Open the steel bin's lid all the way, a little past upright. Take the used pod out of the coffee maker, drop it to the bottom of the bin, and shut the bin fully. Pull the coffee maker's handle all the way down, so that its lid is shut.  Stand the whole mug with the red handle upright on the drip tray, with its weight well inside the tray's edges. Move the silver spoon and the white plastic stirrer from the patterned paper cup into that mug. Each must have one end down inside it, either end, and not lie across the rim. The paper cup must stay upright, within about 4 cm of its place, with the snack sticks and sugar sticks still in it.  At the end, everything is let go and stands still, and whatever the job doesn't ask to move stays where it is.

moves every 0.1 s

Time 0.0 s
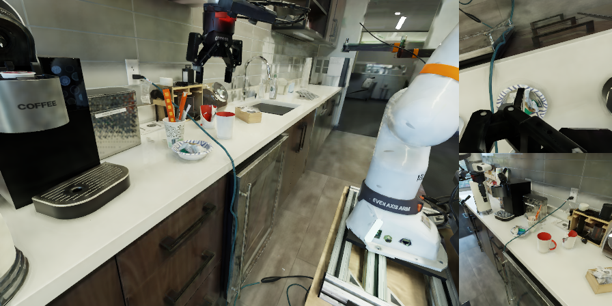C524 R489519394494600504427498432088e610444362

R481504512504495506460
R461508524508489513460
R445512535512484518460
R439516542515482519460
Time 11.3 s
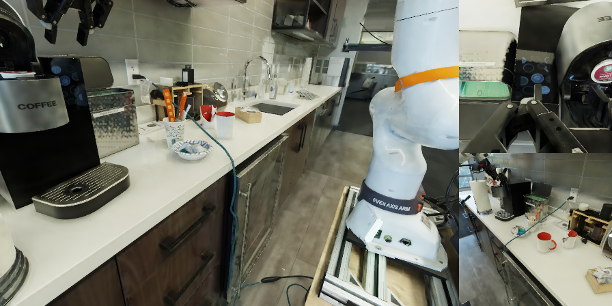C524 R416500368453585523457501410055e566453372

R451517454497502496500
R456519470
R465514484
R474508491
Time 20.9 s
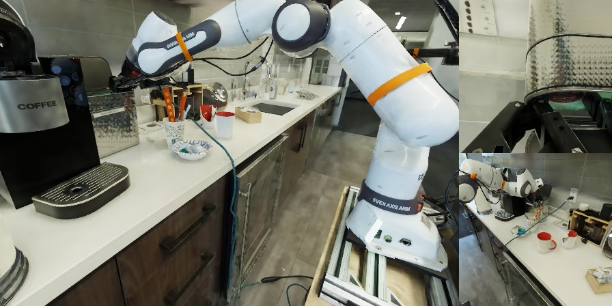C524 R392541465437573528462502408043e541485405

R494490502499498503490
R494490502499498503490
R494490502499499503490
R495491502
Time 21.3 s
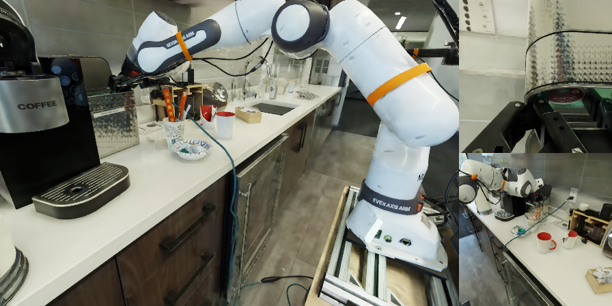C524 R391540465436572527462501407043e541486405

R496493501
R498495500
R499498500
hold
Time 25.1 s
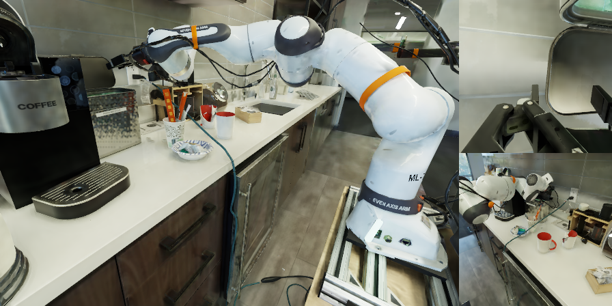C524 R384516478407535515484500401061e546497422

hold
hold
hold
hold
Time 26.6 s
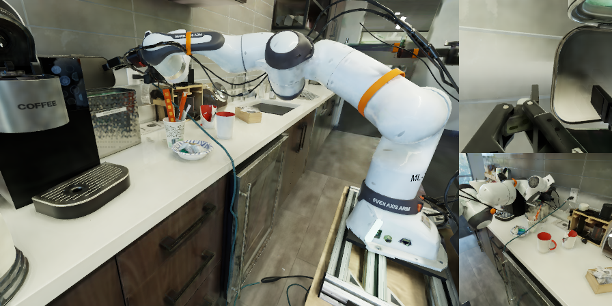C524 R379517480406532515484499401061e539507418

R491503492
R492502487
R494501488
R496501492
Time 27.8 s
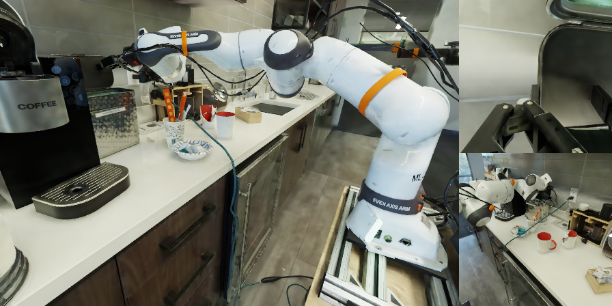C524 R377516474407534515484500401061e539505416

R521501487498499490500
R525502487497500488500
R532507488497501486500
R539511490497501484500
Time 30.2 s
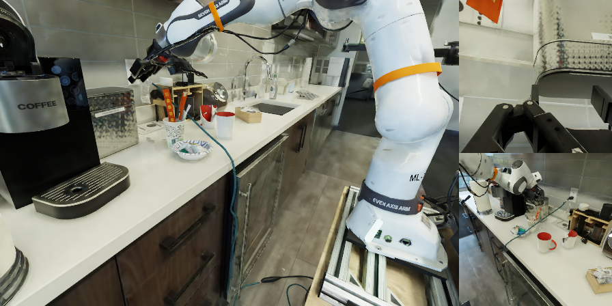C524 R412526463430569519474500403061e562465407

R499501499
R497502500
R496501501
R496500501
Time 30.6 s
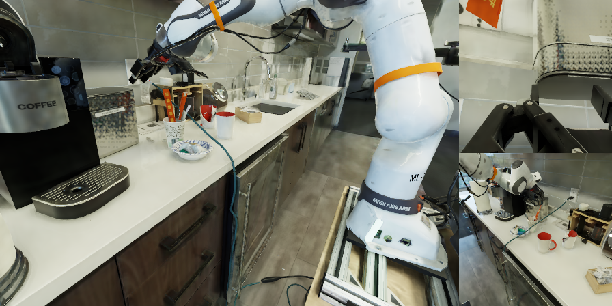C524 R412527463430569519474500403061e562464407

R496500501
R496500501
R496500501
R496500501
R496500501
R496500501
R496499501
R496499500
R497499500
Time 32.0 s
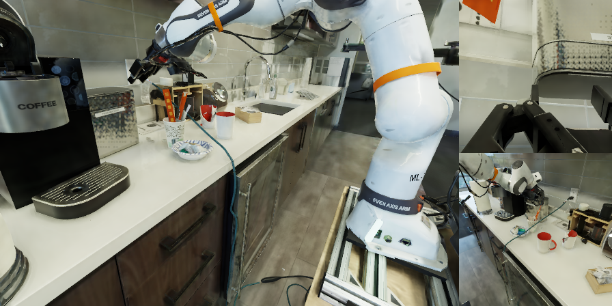C524 R411527463430569518475500403061e561465408

R494480481493499503460
R487460462486499507460
R482444447481498509460
R483437440479497508460
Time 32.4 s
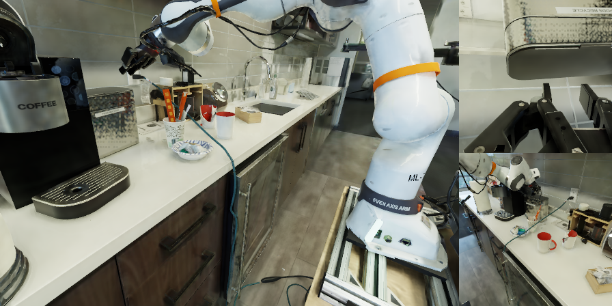C524 R406516452424564508477484404032e562464407

R482440438478497507464
R480446437478498506474
R474456435477498504484
R469463434476499503493
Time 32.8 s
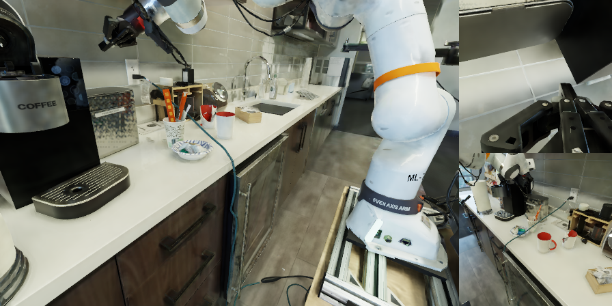C524 R398498433419558492482462409001e562463405

R459471431476499502500
R451477429475499502500
R447483429476498501500
R445487432476498501500
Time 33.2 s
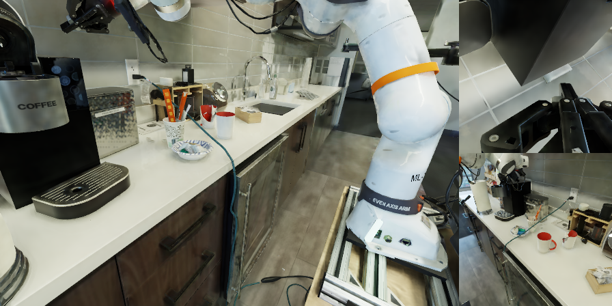C524 R386490410417551477486441420001e554468402

R448492439481499500500
R452496444487500499500
R460499454493501499500
R467501462497502498500
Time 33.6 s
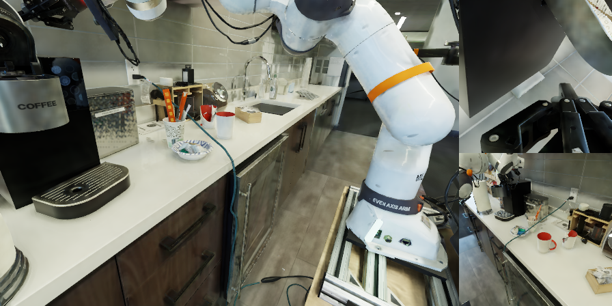C524 R374488392417546467489430429001e543478397

R477501475499502498500
R484502485500503498500
R490502494501503498500
R494502499502502497500
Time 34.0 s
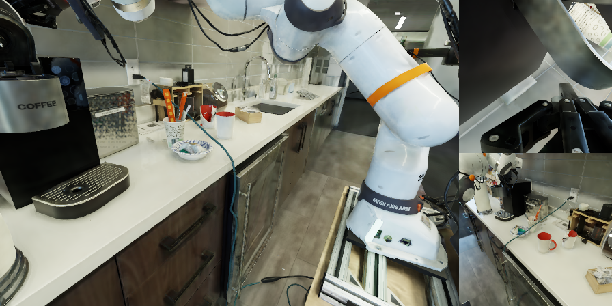C524 R370487387417545467489429430001e538483393

R497503500502502497500
R498503500502502497500
R499504499502502497500
R499504497502502497500
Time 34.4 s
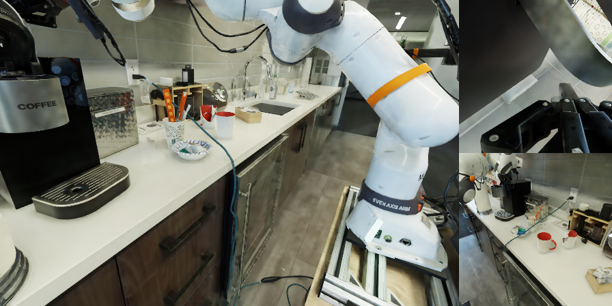C524 R369487387417546468489430430001e537484393

R499503497501502498500
R499502498
hold
hold
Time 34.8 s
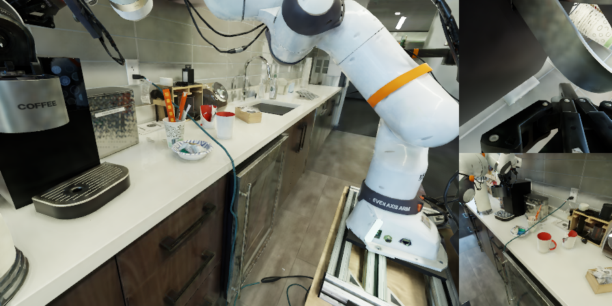C524 R369488386417547469487430429001e536484392

hold
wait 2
R510495494502501499500
R519491488504502498500
R529486480508504497500
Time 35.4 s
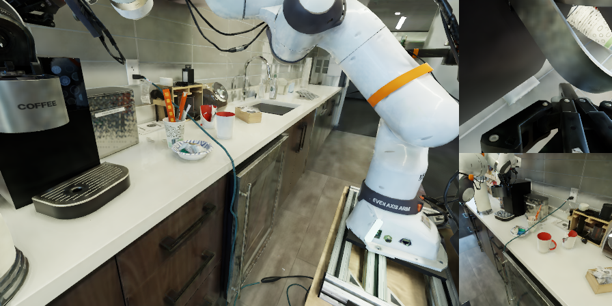C524 R370487385418548470486431429001e538482391

R538484476511505496500
R547485473515507495500
R554490469518507494500
R560498464520506494500
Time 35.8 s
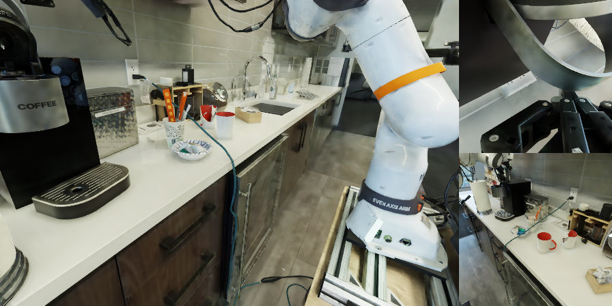C524 R378480378418554481480442421001e546470387

R564506462520504495500
R565516463519503496500
R566523466518502497500
R564529468517502498500
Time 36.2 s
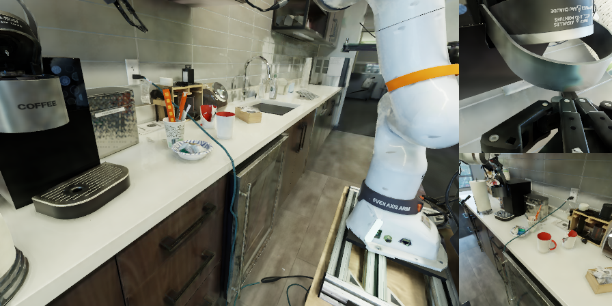C524 R391480366419559494476459412001e559458379

R562532470516502499500
R557535472513501500500
R552537473511501500500
R546537476508501501500
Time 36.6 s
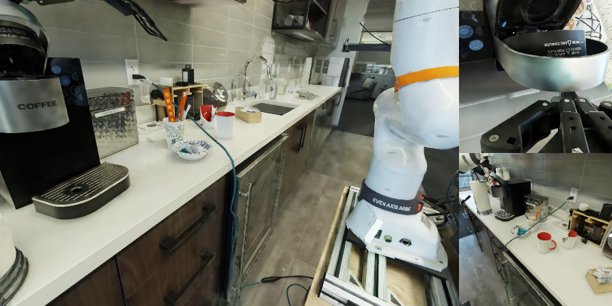C524 R403488358419559506473472408001e569452374

R542536478507500501500
R536536480505500501500
R533536481504499501500
R529535483
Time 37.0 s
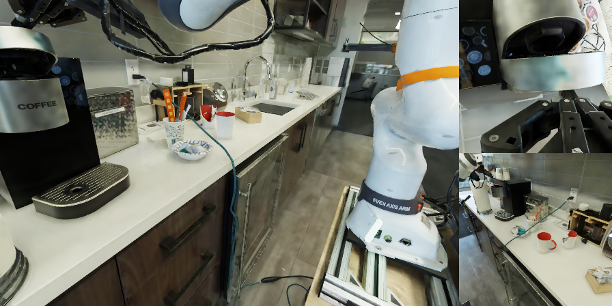C524 R409497354419557512471478407001e573450373

R526534484501498501500
R522530487
R519526489
R517520491
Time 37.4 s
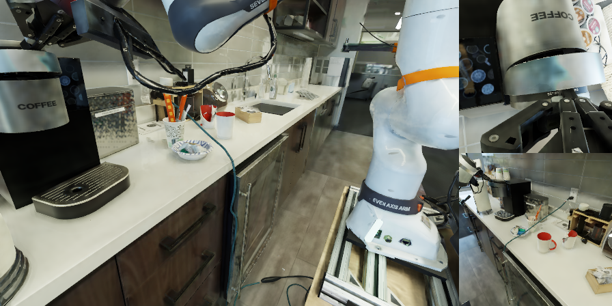C524 R412504352418556513471479407001e573450373

R515516491
R514512491500497499500
R513510491500497499500
R513509491500497499500
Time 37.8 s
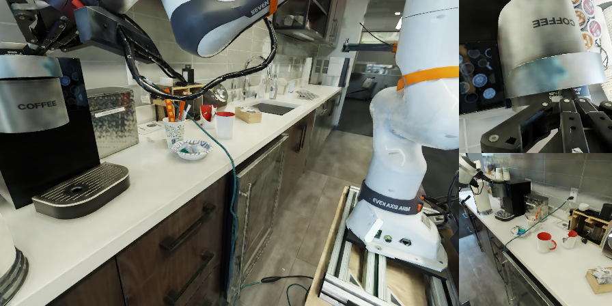C524 R413505352418556513470479407001e573450373

R513509491499497499500
R513509491499497499500
R513509491499497499500
R513509492500497499500
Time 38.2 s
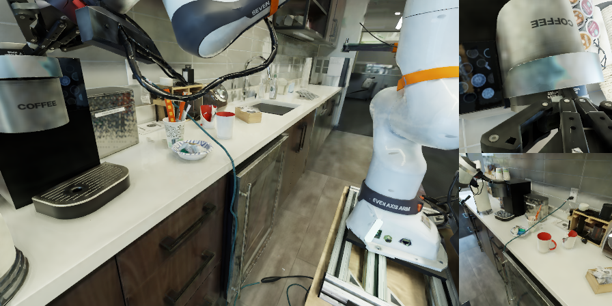C524 R413505351417555512472479407001e574449373

R512509493
R510511495
R508512496
R507513496
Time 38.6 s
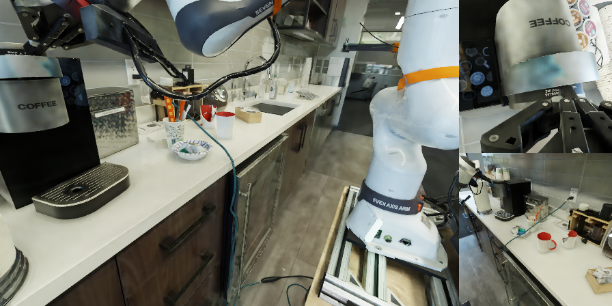C524 R414504351417555512473479406001e576449373

R507513496
R507513496
R518496504500501495500
R529479511501503493500
R545481529501506490500
R557486544503508488500
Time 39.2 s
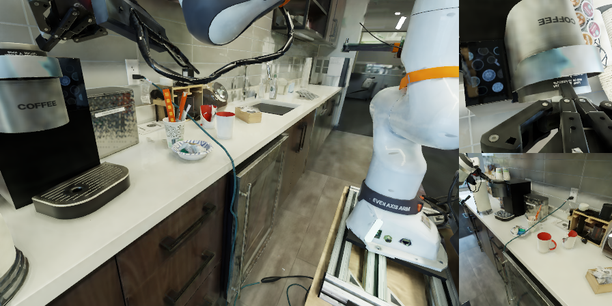C524 R420500355420559514469479407001e581447372

R560500559502508487500
R559512570500508487500
R555521576499507488500
R551525576498506488500
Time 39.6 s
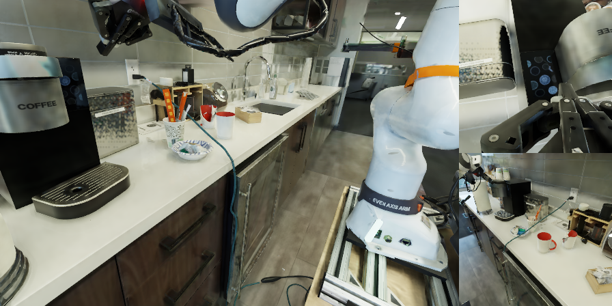C524 R435503375429568520458482411001e595444373

R549525574497506488500
R548523571497505488500
R547521569497505488500
R547520568497505489500
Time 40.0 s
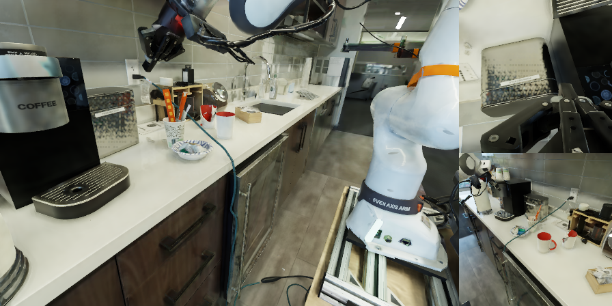C524 R449512398438576522450484415001e603443375

R546520568497505489500
R546520568496505489500
R545519567496504489500
R544518567496504489500
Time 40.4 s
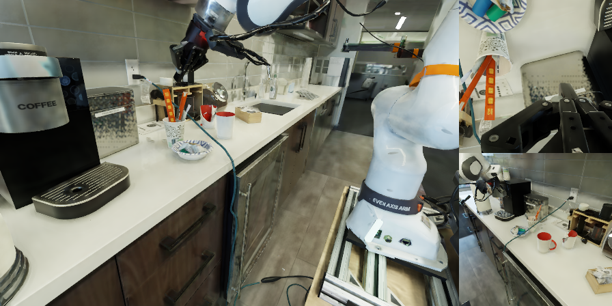C524 R462519420448582524442486420001e608444377

R542518567496504489500
R541518567496504489500
R542519570496504489500
R542520573496504489500
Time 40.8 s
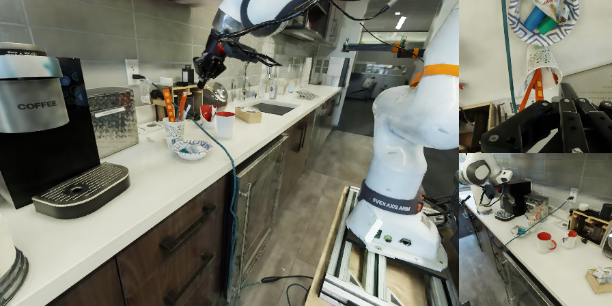C524 R477526441459588523435490425001e609444380

R540521576496504490500
R537521578496504490500
R533520577497503491500
R529519576497502492500
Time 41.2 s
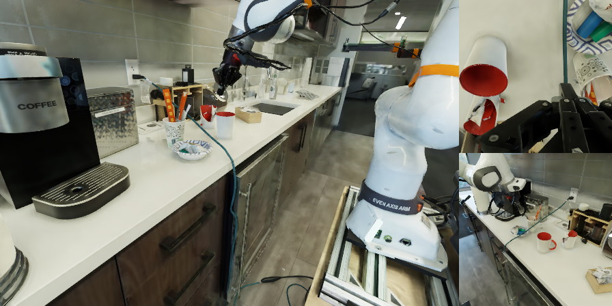C524 R492534463468592522430492429001e606444383

R525519573498500494500
R523518571499499495500
R522518570500499497500
R521518571
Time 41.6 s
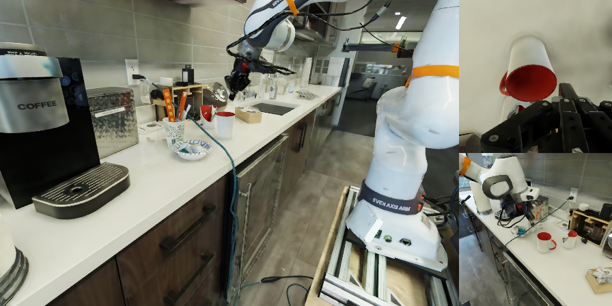C524 R503541482472594520428494431001e599445387

R517515565
R513513560501497499500
R504508547502497499500
R499504536502497499500
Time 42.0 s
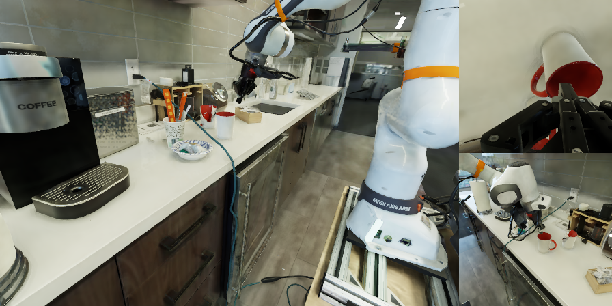C524 R510547496473594520427494431001e592446391

R493500524502497500500
R491497517501497500500
R491495513
R491495511
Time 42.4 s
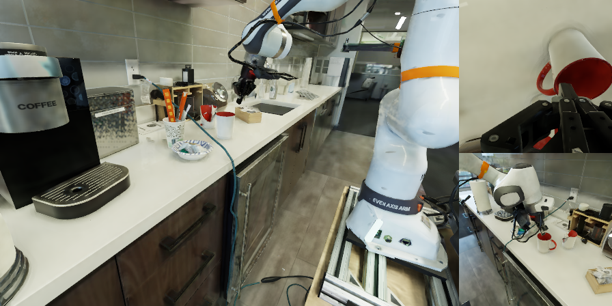C524 R510547499474594521428495431001e589447392

R492495510
R493495509
R494496508
R495498504
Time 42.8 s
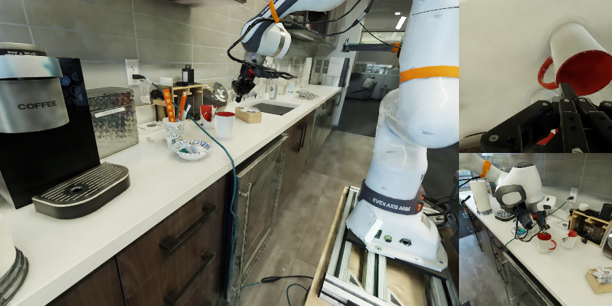C524 R509546501473594521429495430001e587448392

R496500501
R498501499
R499500499
hold
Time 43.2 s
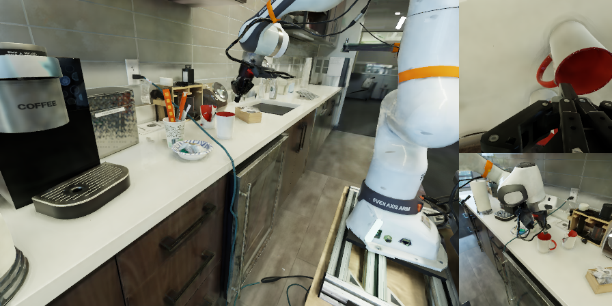C524 R508546501473594520429495429001e586448393

R501499499
R501499499
R501499498
R501499498
R501499498
R501499498
R501499498
R501499498
R501499498
R501499498
R501500498
R501500498
R501501498
hold
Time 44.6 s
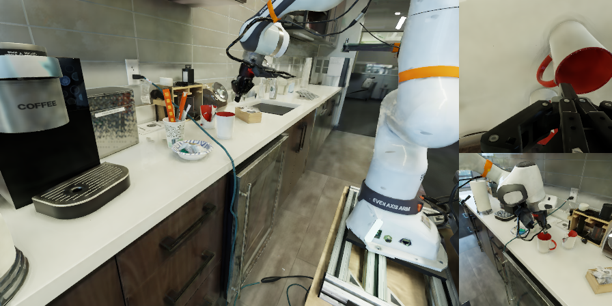C524 R508546501473594520429495429001e586448393

hold
hold
hold
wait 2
R496517503501502500540
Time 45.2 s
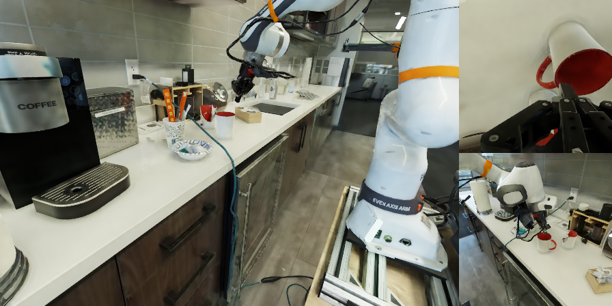C524 R508546501473594520429495429003e586448393

R493533505501503500540
R489545509501504500537
R487553515502503500527
R488548518503503499518
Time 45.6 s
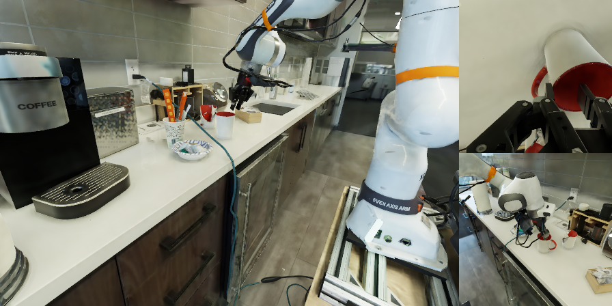C524 R506557499473594519428493431037e582450395

R490541520503502499508
R492528519503501499500
R492517518503501500500
R494508517503501500500
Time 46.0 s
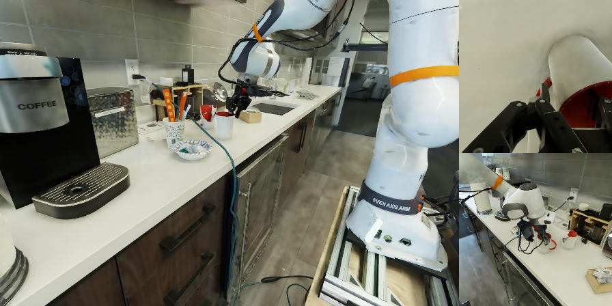C524 R505565501474595519427494432041e575453397

R494504515503500501500
R495502514503500501500
R496502513503500501500
R496503513503501500500
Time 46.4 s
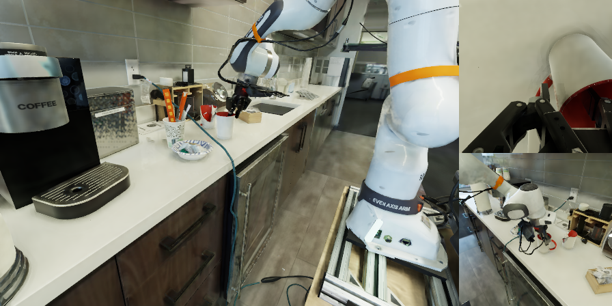C524 R505565501473594519427493432041e575453398

R496503513503501500500
R496503511
R497503508
R498502505
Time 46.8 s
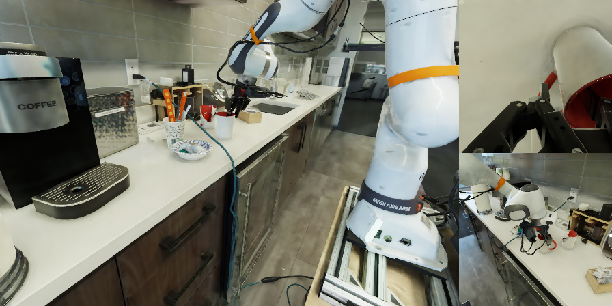C524 R504566504474594521427495432041e573454399

R499501502
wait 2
R501498499
R501498498
R501499498
R501499498
R501499498
R501499498
R501499498
R501499498
R501499498
R501499498
R501499498
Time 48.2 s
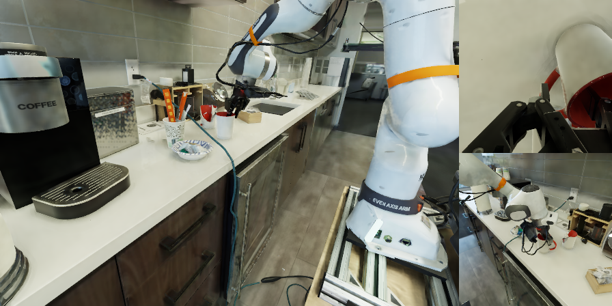C524 R503566505474594522427495432041e572455399

R501500498
R501500497
R501501497
R501501498
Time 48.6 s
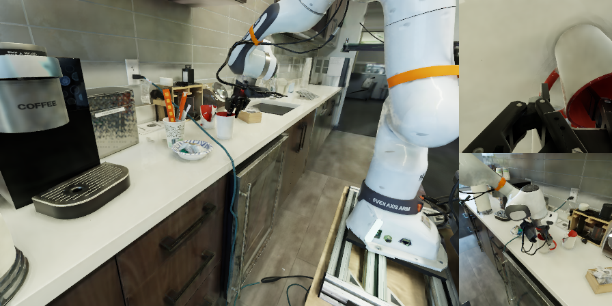C524 R504566505474594522427495432041e573454399

hold
hold
hold
hold
R500500500500500500460
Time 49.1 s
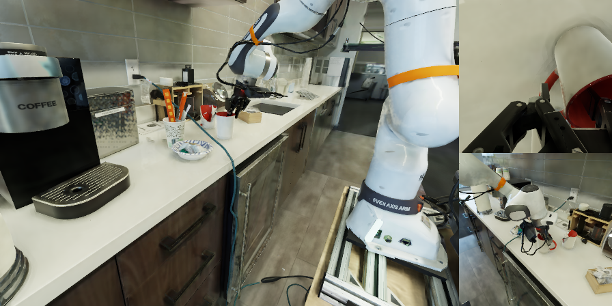C524 R504566504474594522427495432039e573454399

R500500500500500500460
R500500500500500500463
R500500500500500500473
R500500500500500500483
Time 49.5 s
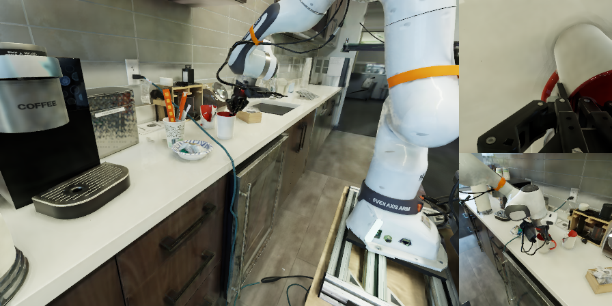C524 R504566504473594522427495432008e573454399

R500500500500500500493
R500500501500500500493
R500500501500500500493
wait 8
R500481499
R501462497
R499446481
